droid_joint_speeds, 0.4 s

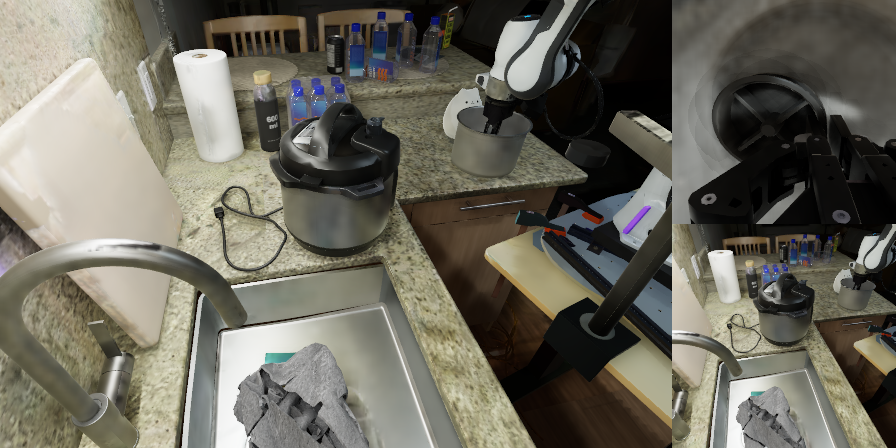R joints 15 13 -6 -153 -4 170 -21, 63 -416 44, -6 -4 -100, 82 57 -7, 8. Camera 852 241 555, -33 -69 -64, -90 43 -1

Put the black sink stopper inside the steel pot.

[0.00, 0.01, 0.00, 0.00, -0.01, 0.01, 0.01, 0.97]
